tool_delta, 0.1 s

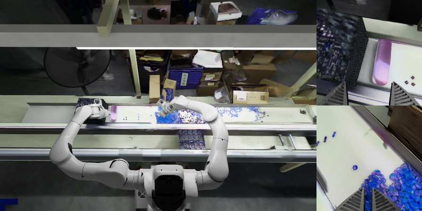R 2 1323 807, -36 88 30, 63 -1 78, 10. L -428 1195 726, -10 88 46, 98 1 20, 71. Camera 1381, 0 83 56, 100 0 0

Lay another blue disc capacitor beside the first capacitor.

R532461532504502495497 L500500500500500500501
